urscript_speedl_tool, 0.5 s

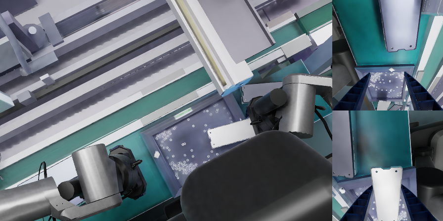R 224 1088 133, -9 99 -3, 27 -1 -96, 52. L -75 1051 23, 18 98 10, -47 0 88, 68. Camera 1145, 0 99 16, 100 0 0

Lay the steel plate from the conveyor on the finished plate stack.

speedl(in_tool([0.185, -0.145, -0.003, 0.04, -0.01, 0.29]), a=5) # right
rq_move(157) # right
speedl(in_tool([0.001, 0.000, 0.000, 0.00, 0.00, 0.00]), a=5) # left
rq_move(84) # left
